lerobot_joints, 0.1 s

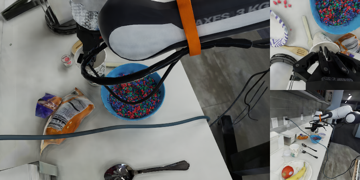R joints -10 42 -1 -73 2 129 -2, 792 -144 95, 23 -3 -97, 18 98 1, 13. Camera 655 169 539, 2 -46 -89, -100 -6 1
{"j1.pos": -9.9, "j2.pos": 42.1, "j3.pos": -0.9, "j4.pos": -72.8, "j5.pos": 2.3, "j6.pos": 128.8, "j7.pos": -1.9, "grip.pos": 15}

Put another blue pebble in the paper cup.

{"j1.pos": -9.8, "j2.pos": 41.9, "j3.pos": -0.9, "j4.pos": -72.9, "j5.pos": 1.8, "j6.pos": 128.9, "j7.pos": -1.8, "grip.pos": 15}
